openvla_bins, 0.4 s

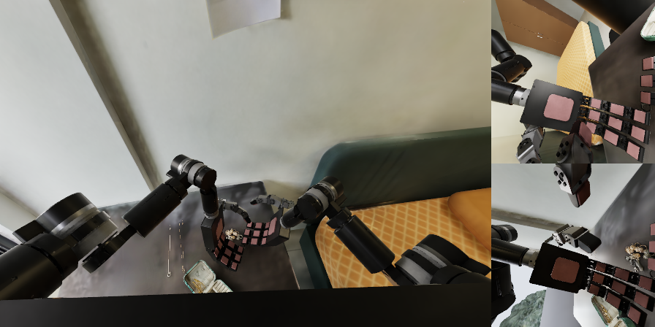R 16 186 840, -28 -44 85, -63 76 19, 117, tips -37 84 168, 71 208 224, 67 235 199, 63 256 169. L 4 257 805, 55 0 84, -16 -98 10, 117, tips -34 -91 165, 55 -218 211, 51 -241 184, 49 -259 151. Base. Camera 924, 1 -69 -73

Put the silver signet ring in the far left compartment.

124 120 111 128 128 128 255 128 128 128 128 128 128 128 128 128 128 128 128 124 121 111 128 128 128 246 128 128 128 128 128 128 128 128 128 128 128 128 128 128 128
